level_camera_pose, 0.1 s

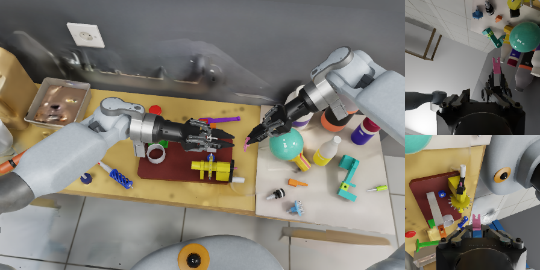R 127 767 385, -75 60 -29, 1 -42 -91, 16. L 69 714 355, 99 9 -13, 9 35 93, 28. Camera 991, 0 89 46, 100 0 0
R532692346425560471501458409016 L517678339599509487509535593028

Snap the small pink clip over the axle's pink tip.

R532701346429563469500456410000 L517678339599509487509536593028
